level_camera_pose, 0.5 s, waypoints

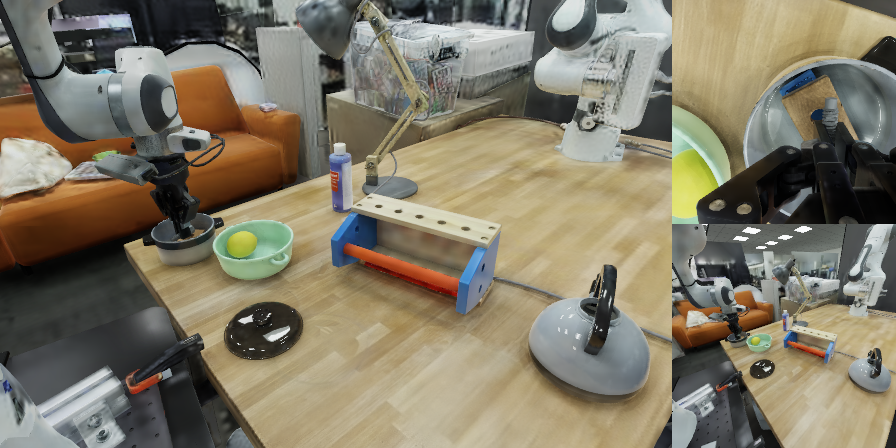R -336 393 721, 0 100 -2, -82 1 58, 10. Camera 446, -2 48 88, 100 5 0
R416598430500600498418501558010

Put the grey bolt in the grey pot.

R417601432501600500419500558000
